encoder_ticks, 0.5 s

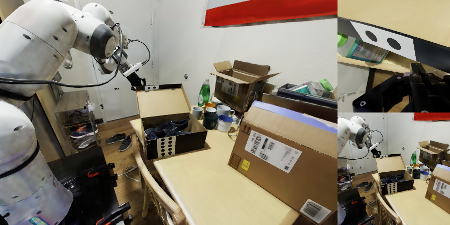R joints 27 47 34 -79 -64 99 -12, 561 448 206, 44 -45 -77, -89 -9 -45, 0. Camera 181 -390 539, 51 72 -48, 82 -57 3
2360,2578,2432,1151,1318,3170,1908,0

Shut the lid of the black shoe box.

2103,2229,2519,775,1479,3435,1908,0
